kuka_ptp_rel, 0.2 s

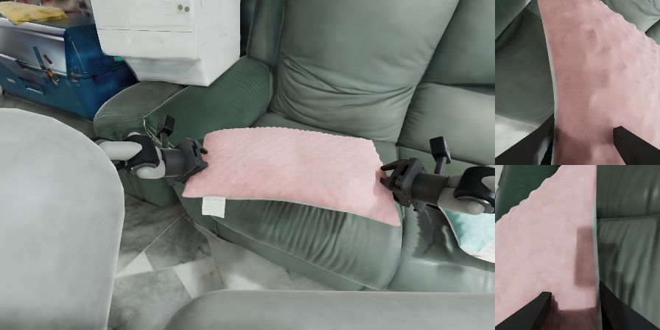R joints -16 108 -44 -142 125 -6 -8, 439 -222 604, 72 47 -50, -9 -66 -75, 32. L joints -37 80 -56 -122 116 13 1, 486 160 602, 59 -60 -55, -6 -71 71, 36. Torso joints 280. Base. Camera 61 58 1005, 72 1 -69, 2 -100 0

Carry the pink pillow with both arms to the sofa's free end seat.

R: PTP_REL {A1 -0.02, A2 -0.03, A3 0.00, A4 -0.05, A5 0.00, A6 0.02, A7 -0.02}
R: GRIP(0.0)
L: GRIP(0.0)
SET_base({forward 9.6, left -1.0, turn_left -0.64})
